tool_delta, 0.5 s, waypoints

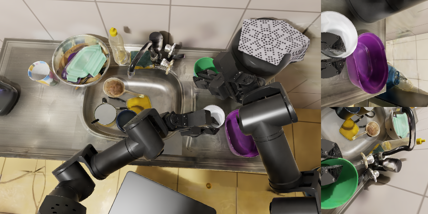R 133 792 361, -50 70 52, 69 -5 72, 10. L 214 881 193, 81 59 6, 3 7 -100, 9. Camera 969, 0 96 30, 100 0 0

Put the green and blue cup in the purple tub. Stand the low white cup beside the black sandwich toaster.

R384474377519501481490 L393497347509499494491
